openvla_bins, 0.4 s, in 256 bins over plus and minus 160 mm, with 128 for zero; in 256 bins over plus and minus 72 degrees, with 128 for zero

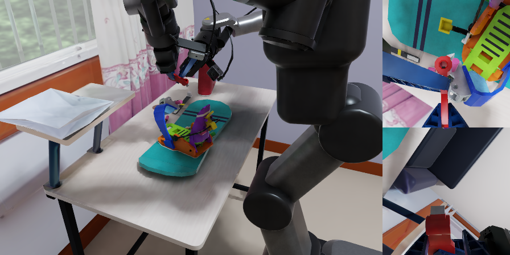R -31 -158 986, -38 69 -62, 48 -42 -77, 32. L -58 -159 971, 16 52 84, -9 85 -52, 5. Camera 601, 0 -87 -50

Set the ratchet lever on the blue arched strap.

137 110 156 128 136 123 65 93 136 166 154 108 141 0
